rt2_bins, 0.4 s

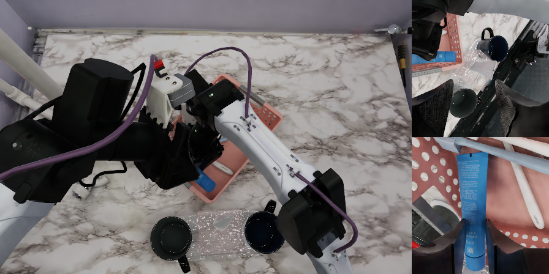R 322 30 66, -20 35 -91, 39 -83 -40, 24. L 274 40 279, 18 -75 -64, -62 -59 51, 54. Camera 148 0 756, 34 1 -94, 2 -100 0

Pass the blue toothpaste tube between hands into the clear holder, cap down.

0 116 116 138 118 138 127 255 138 130 135 126 130 131 95
